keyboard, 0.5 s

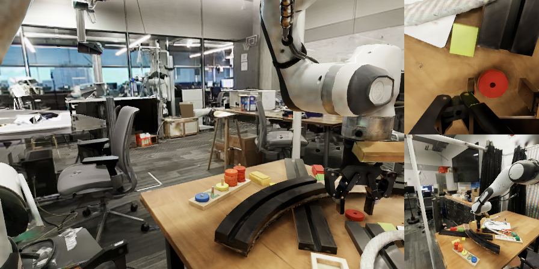R 332 286 497, -2 100 0, -100 -2 6, 52. Camera 305, -1 21 98, 100 2 0

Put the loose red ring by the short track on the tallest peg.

> f1 w1 x1
